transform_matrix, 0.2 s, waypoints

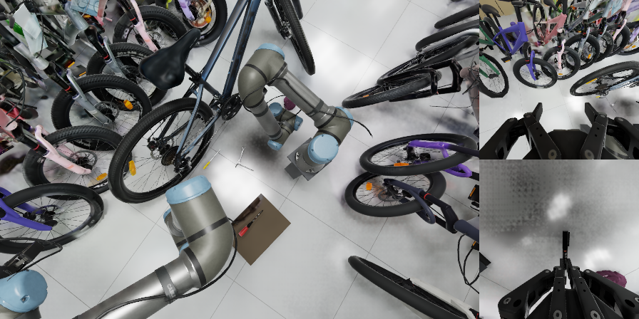R 281 -441 73, -9 -19 -98, 89 -45 0, 9. L 310 628 870, 47 0 -88, -1 -100 0, 88. Camera 31 91 1579, 15 -12 -98, -63 -78 0
right matrix: 0.439 0.893 -0.094 0.281 0.874 -0.449 -0.188 -0.441 -0.210 0.001 -0.978 0.073; gripper: 0.009
left matrix: 0.885 -0.006 0.466 0.310 -0.007 -1.000 0.000 0.628 0.466 -0.004 -0.885 0.870; gripper: 0.088

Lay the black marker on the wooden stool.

right matrix: 0.437 0.895 -0.093 0.283 0.875 -0.447 -0.186 -0.437 -0.208 0.000 -0.978 0.073; gripper: 0.000
left matrix: 0.884 -0.005 0.468 0.310 -0.006 -1.000 0.001 0.628 0.468 -0.004 -0.884 0.870
